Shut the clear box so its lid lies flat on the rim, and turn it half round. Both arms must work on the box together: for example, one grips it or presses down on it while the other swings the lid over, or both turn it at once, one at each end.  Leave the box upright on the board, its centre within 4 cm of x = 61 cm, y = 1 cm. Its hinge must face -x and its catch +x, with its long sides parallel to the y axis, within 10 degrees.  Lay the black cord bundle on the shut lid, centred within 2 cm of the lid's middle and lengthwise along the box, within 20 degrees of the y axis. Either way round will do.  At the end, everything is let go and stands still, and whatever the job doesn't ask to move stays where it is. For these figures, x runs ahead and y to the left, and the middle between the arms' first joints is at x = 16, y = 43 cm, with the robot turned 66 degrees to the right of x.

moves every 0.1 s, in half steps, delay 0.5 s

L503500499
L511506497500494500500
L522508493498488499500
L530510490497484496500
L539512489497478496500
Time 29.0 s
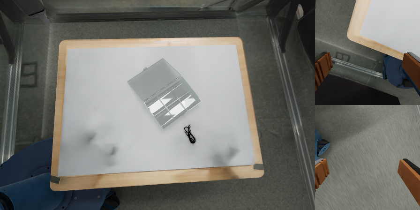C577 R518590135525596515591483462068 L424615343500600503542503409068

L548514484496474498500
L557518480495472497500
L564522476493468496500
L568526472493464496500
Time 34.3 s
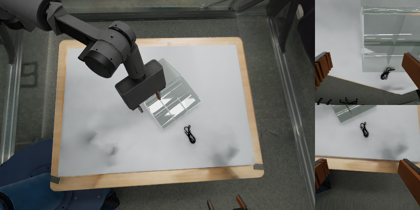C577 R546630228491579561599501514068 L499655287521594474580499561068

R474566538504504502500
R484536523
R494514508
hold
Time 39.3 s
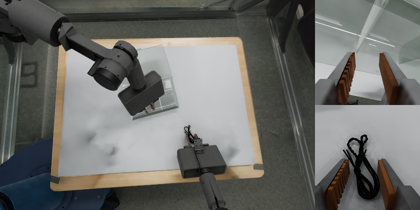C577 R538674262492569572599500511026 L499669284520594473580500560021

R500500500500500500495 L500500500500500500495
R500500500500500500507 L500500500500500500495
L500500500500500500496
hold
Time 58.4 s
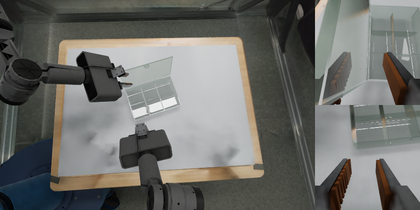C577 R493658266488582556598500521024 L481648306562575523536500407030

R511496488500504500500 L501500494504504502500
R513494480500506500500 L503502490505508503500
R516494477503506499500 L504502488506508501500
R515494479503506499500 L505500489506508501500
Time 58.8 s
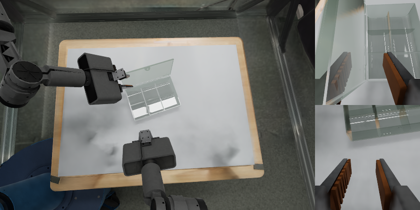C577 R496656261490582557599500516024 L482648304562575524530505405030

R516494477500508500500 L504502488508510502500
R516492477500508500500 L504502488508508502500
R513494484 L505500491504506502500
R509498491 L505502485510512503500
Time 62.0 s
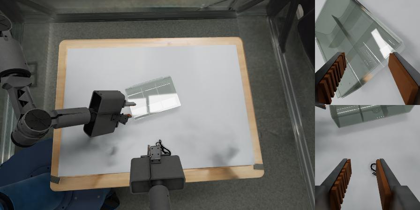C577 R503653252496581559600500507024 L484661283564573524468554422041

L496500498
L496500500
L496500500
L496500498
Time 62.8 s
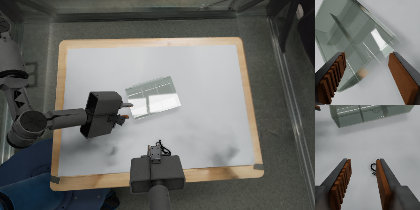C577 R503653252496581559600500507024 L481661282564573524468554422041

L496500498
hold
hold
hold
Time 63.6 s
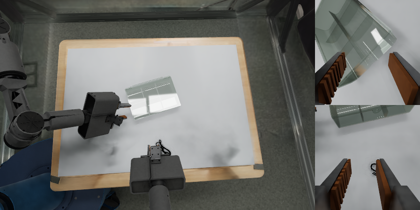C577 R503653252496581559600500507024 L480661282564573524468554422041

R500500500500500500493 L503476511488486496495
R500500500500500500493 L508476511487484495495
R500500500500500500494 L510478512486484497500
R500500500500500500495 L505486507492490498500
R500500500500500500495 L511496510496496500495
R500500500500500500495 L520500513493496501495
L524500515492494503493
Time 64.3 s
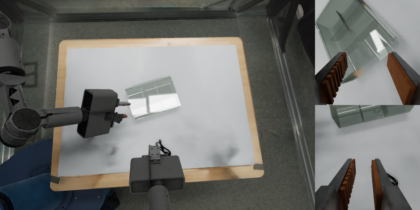C577 R503653252496581559600500506014 L480656283564573524478547415038

L523500516494494504495
L523500516495494502500
L523502516493494501500
L521502515493496501500
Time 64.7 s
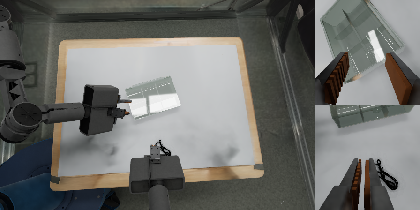C577 R503653252496581559600500506002 L482654285563574523482543411035

L522502514495496502495
L522502514495496502495
L521502515494496504493
L522502514494496504495
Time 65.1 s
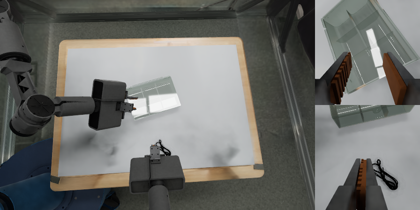C577 R503653252496581559600500506000 L487655288561576522486538408030

L524502515495494502500
L524502515493494501500
L522502514493496501500
L521504515495496502500
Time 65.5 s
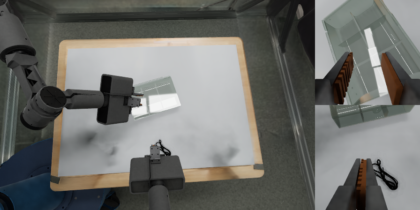C577 R503653252496581559600500506000 L492655291559578520488533406025

L513502509
R496502503 L513500509497498501495
R495502504500502500500 L520502513495496502495
R495502504 L522502514494496504494
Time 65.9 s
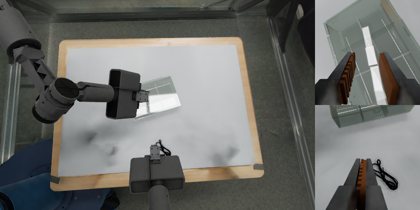C577 R503653252496581559600500506000 L497656294557580518491528404022

R494504504498502499500 L522502514494496504495
R493504505 L522502514495496502500
R493502505500502500500 L523502512495496502500
R495502504 L522504514495496502500
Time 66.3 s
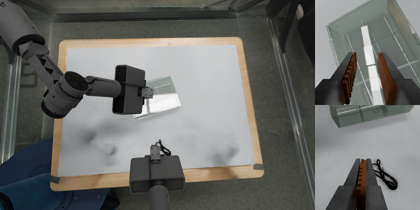C577 R503653252496581559600500506000 L501656297556581517494525403019

R495502504 L522502514493496501500
R496502503 L513502509
R489504508497504501500 L514502507496498503495
R484508514497508501500 L520502510496496503495
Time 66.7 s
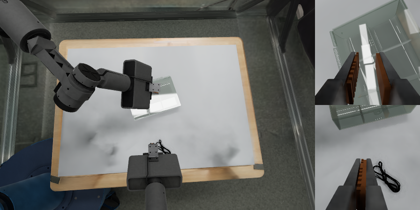C577 R502654253498581559600500504000 L506657301554583515496520402015

R480508517498506499500 L522502514495496502500
R480508517498506499500 L522502514492496503500
R480508517497506501500 L522502514493496501500
R480508517497506501500 L522502514495496502500
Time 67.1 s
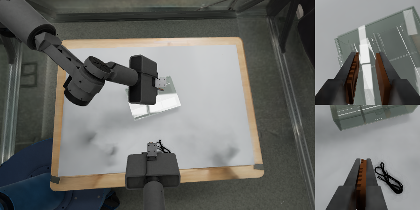C577 R500655254498581558600501502000 L510658303552585513499516401013

R480508517498506499500 L522502514494496504500
R481510515498506499500 L525502513495496502500
R480510517497506501500 L523504512495496502495
R479508519497506501500 L520506510495496502495
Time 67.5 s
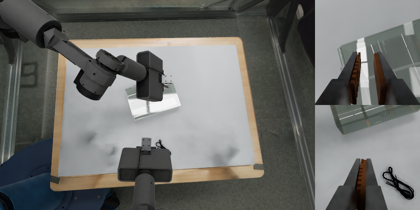C577 R497656258501582557600500497000 L514658306550586511501512401012

R477508518498506499500 L518506509495496502495
R478510516498506499500 L518506509496496503495
R480510517497508501500 L520506510496496500500
R480508517497508501500 L520506510496498500500
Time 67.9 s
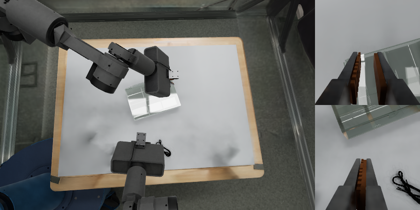C577 R492658261504583555600501491000 L520659310548587509504507400007

R478506516498506499500 L518504509496498503500
R481508515 L515504505495496502507
R486506513498502499500 L512504504
R488506510497506501500 L509504505
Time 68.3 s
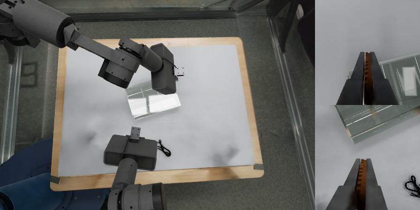C577 R488660265508584553599501485000 L524660312547588507507504400000

R487506509 L508508502
R488504510500502500500 L506508501
R488504510500504500500 L504506500
R489504508497504501500 L504506500
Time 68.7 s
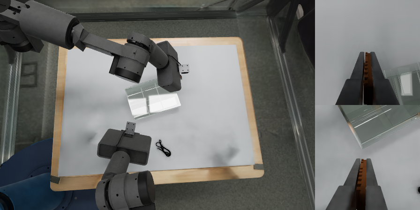C577 R485662268510585552598500482000 L527661314546589505509501400000

R492504507 L504506500
R492504507500502500500 L504506500
R493502505 L504506500
R493502505500502500500 L502504501
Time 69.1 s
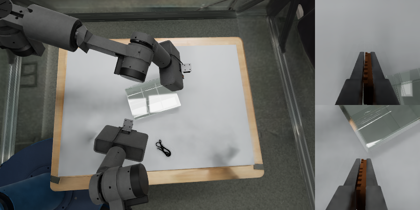C577 R483663270511585551598500478000 L529662315547588506509501400000

R494504504 L502504501
R494502504498502499500 L502504501
R495502504 L503502499
R494502504 L503502499
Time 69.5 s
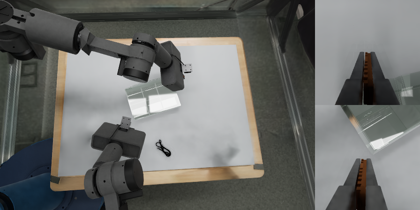C577 R481664272512586550597500477000 L530664315547588506509501400000

R496502503500502500500 L503502499
R496502503 L502502501
R496500503 L502504501
R495500504499502502500
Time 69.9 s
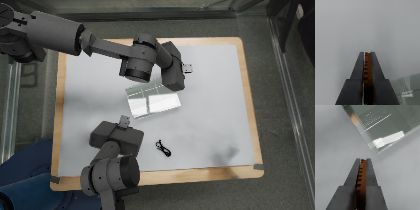C577 R480664272513586549597500475000 L530664315547588505509501400000

R495502504 L501502498497500501500
R496502503 L503502499
R497502501
R496502503 L501502498
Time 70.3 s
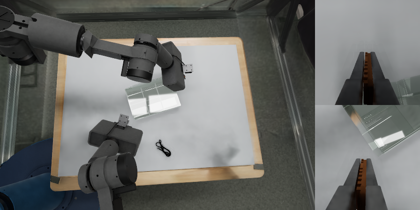C577 R479664273514586549597500474000 L530665315547588506509501400000

R495502502500502500500
R495500502 L500502500
R496500503 L501502498
L503502499
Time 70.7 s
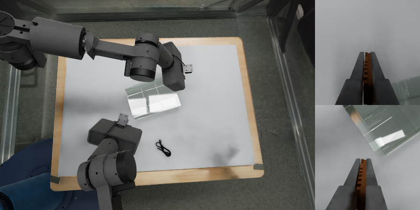C577 R479665274514586549596500473000 L530666315546589504509500400000

hold
hold
hold
hold
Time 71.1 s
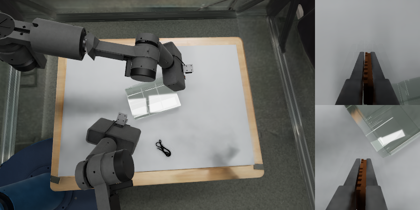C577 R478665274514586549596500472000 L531666316546589504509500400000

hold
R501510507 L496508498
R504520513 L493516496
R505522516 L488518496
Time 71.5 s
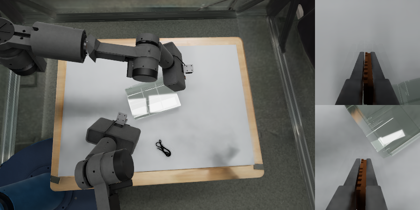C577 R478665274514586549596500472000 L531666315546589504509500400000

R505522516 L487516498
R503520515 L488516501
R509512505 L481510502501498503500
R513504496 L474504507
R512502495 L478502507501500503500
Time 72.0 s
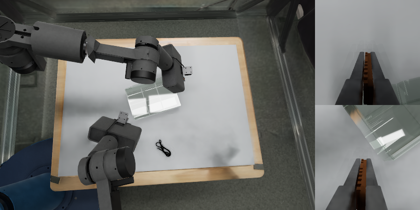C577 R479668277514586548596500472000 L530669314546589504509500400000

R510500489 L480500508502504505500
R511500483 L477500511501504507500
R512500481 L474502511501504507500
R512500481 L473502513501504507500
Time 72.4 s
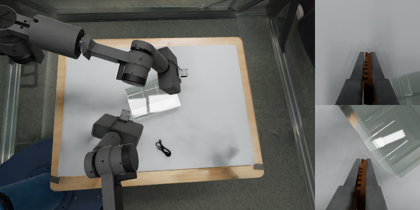C577 R481671278514586548596500472000 L526671314546589505510500400000

R514500482 L476500512501504507500
R510500489 L487500507
R512500490 L484500505503506504500
R514500485 L475500505504512505500
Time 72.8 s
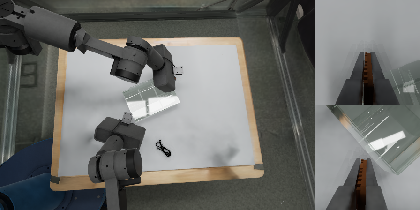C577 R482671276513586549596501473000 L522671316542591505508502400000

R517500484 L474502507504512505500
R519500485 L474502507504512505500
R514500487498502499500 L478500504504512505500
R515500488 L479500502504512505500
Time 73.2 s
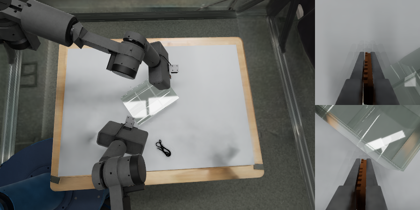C577 R484671272513586548596501473000 L516671318538592504504503400000

R519498489 L475500501505514503500
R522498489 L473500500505516503500
R522500489 L472500502504516505500
R517500493 L481502502504510502500
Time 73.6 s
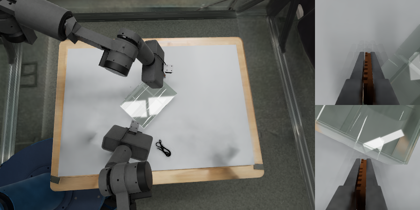C577 R488672269514587548596500471000 L511671319535594504494507400000

R515500497 L482502500504510502500
R518500496 L474500498504512502500
R518500496 L473500500504512502500
R518500496 L472502502505512503500
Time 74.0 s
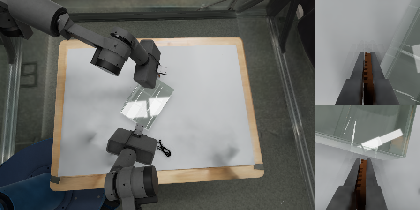C577 R492671266515587547596500471000 L506671318534594504483510402000

R520498497 L473502500505512503500
R515498497 L482500500502510501500
R516500499 L482500500502510501500
R521500499 L477500497505514503500
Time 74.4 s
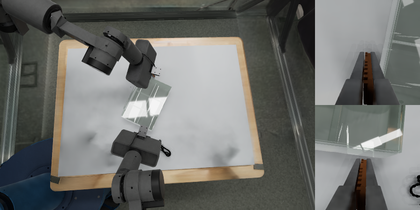C577 R495671265514587548596500471000 L501671318533594503474512404000

R522500500 L473500495506516501500
R522500500 L473502495504514500500
R521498499 L479502498504512502500
R521500504 L480500494504514502500
